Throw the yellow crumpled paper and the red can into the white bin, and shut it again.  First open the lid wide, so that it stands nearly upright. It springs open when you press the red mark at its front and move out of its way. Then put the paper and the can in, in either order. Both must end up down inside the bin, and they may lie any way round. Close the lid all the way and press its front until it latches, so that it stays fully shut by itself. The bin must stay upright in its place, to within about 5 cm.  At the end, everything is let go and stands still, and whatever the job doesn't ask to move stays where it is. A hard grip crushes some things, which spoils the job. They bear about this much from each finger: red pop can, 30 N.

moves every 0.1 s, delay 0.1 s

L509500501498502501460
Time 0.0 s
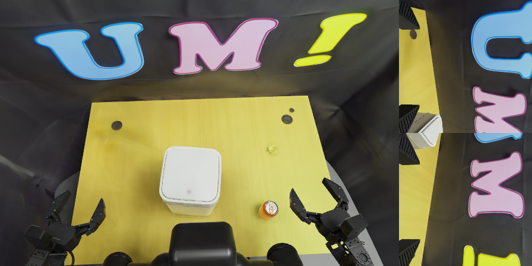C563 R585710316469525592595501532108e604749206 L415714306521526594598498478108e414744184

L517501503497503502460
L536503506493507505460
L552504508490510506460
L559508507488512508460e445436510
L561511506487513509460e440430527
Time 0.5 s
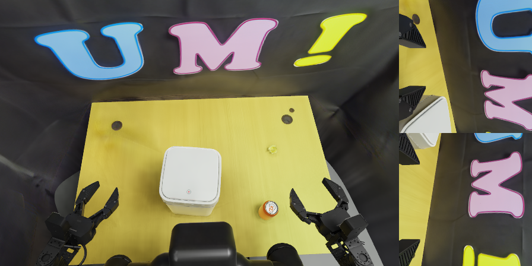C563 R585710316469525592595501532108e604749206 L436715310531539586594501466048e399726189

L562511505488513509460
L562514504488513508467
L563516503487513508480
L563516502487513508495e461470634
L563516501488514507500
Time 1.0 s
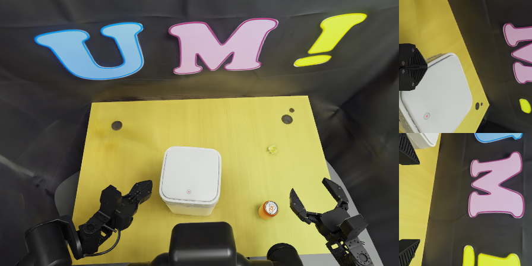C563 R585710316469525592595501532108e604749206 L467721313540562567584504446000e376700225

L564516499488514505500
L558515497489513504500
L549516496489511504500
L531510498493507503500e524492540
L518506499496504502500e512485517
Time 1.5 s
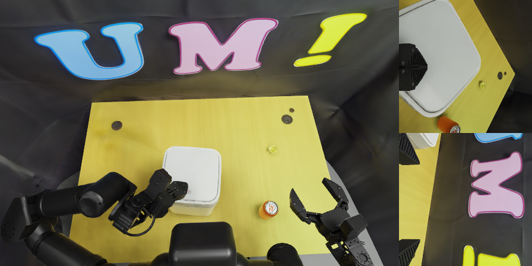C563 R585710316469525592595501532108e604749206 L493728313546576546572499430000e382706281

L506502502
L502500501
hold
hold
hold
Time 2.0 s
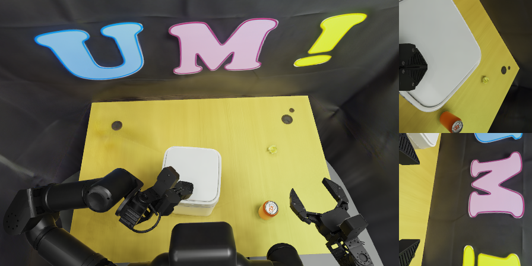C563 R585710316469525592595501532108e604749206 L494729313545577545571499430000e384704284

L500505500
L500510500
L500514498
L500515498
L500514498e496500494
L500512498e496499494
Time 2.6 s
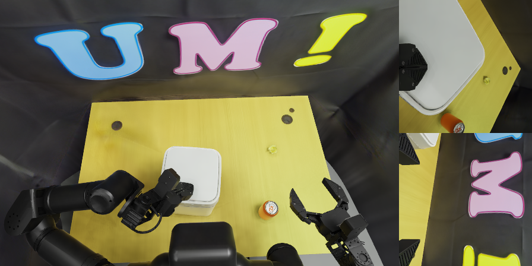C563 R585710316469525592595501532108e604749206 L495734314546576546571499430000e384706283

L499508498
L498507498
L498506497
L498506497
L498507498
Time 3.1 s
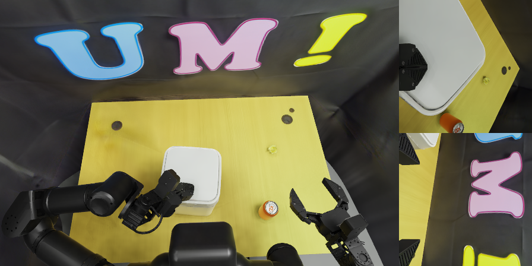C563 R585710316469525592595501532108e604750207 L495734314546576546571499430000e383705282

L498507498
L498506497
L498506497
R501506505499500500472 L498498496
R502513509498500499472 L497490494500500501500
R505528520496500498477 L494484485
R506539529494500498490e499510513 L489482476502500499500
R502544534493499499500e499506509 L479486472503499498500e475486456
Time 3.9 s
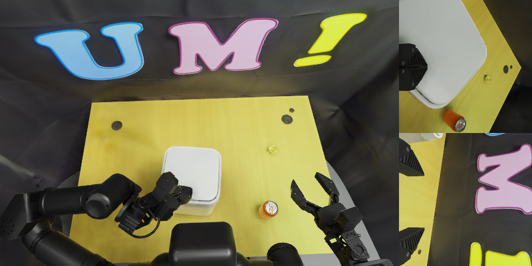C563 R588720324471531591595500530080e604752211 L492730307546576546571499430000e380702274

R502551534491498499500 L471490472503499498500e470487436
R501552534492498498500 L458491487504499499540
R502550535492498498500e513492503 L449490502504499499540
R501551535491498499500e521485505 L441489512503497499540
R505556533490499498500 L437489514503496498540
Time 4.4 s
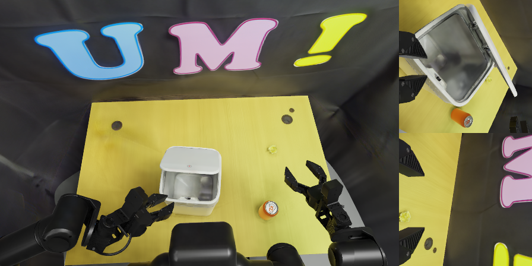C563 R592745343473544586595500530080e608752217 L471725301549573548571499429039e371700239

R504554534491499498500 L436488514503496498540
R505553534491499498500 L437488512503497498540
R506551535492500498500 L439487511503498497540
R507550536492500498500 L441487511502498496531
R506550535492499498500 L451489509502499497519
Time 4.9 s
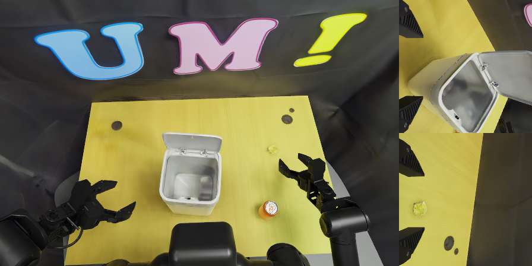C563 R595772360475557578595501531080e617748230 L437720306549570553573500432101e374708215

R508548536492500497500 L460491507502499497508e507514485
R507541530493500497500 L474495504e507501480
R506532526495500498500 L483500501
R504522518497500499500 L493500501
R502513512
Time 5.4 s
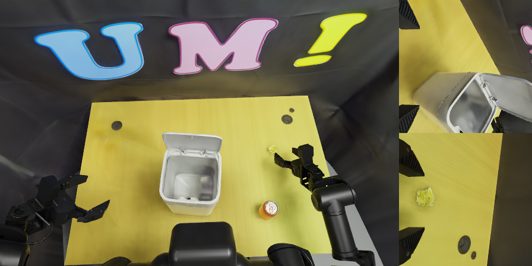C563 R598791374477566571595501530080e621747244 L424718309550567555574500433109e376713211

R502505506 Le503494490
R502501502 Le503494490
L498501499
hold
hold
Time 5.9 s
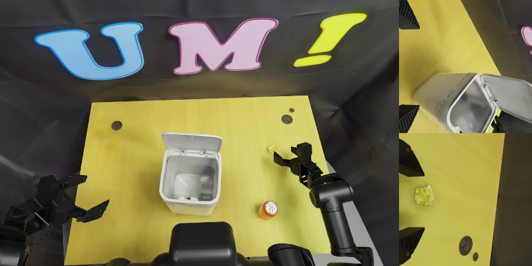C563 R598792375477566571595501531080e621747247 L424718308550567554574499433109e376712209

hold
hold
hold
hold
hold
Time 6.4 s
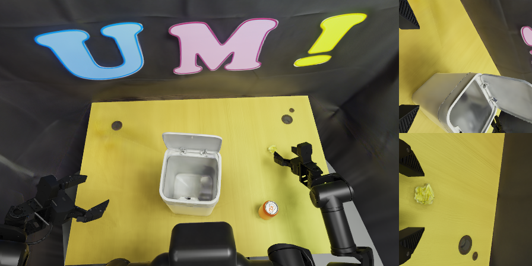C563 R599792376477566571595500531080e620747247 L424718308550567555574500433109e377711209

R495506503
R490511506499500499500
R485520512
R483524518
R485525519
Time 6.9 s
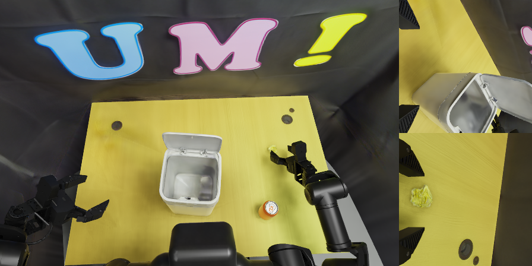C563 R594799380478567571595499530080e618749251 L424718308550567555574500433109e377711209

R489521519
R493513514
R495508509
R498504505500500500460
R498502502500500500460
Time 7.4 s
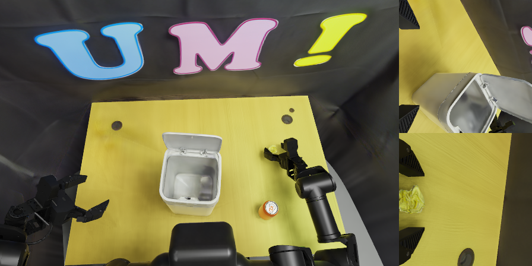C563 R592805387478567571595499530072e615752257 L424718308550567555574500433109e377711209

R498500500500500501460
R499500500500500501460
R499500500500500500460
R499501499500500500465
R499501499500500500465
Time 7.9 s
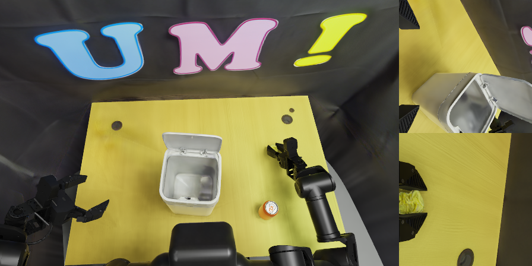C563 R591805387478567571595500530036e615752258 L424718308550567555574500433109e377711209

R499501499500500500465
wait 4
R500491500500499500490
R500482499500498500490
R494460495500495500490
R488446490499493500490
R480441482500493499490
